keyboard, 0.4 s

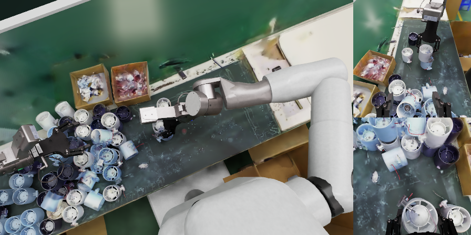R -55 869 180, -50 86 -8, -15 0 99, 56. L -286 738 122, 75 50 43, 50 0 -86, 70. Camera 983, 0 97 23, 100 0 0

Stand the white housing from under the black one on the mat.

R> d47 f9 s6 q4 x17
